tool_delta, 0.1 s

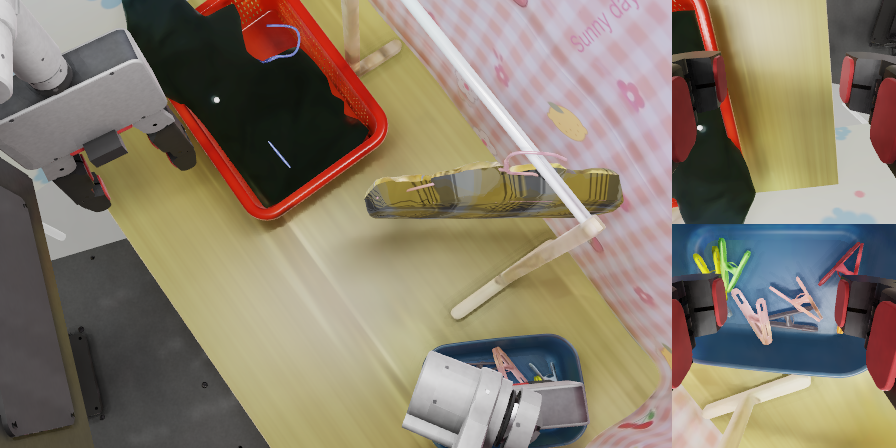R 235 1102 -39, 15 99 1, -98 15 -9, 106. L -273 962 269, 4 100 -8, -91 0 -41, 106. Camera 1187, 0 98 20, 100 0 0

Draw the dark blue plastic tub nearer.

R499505515499500500501 L500500500
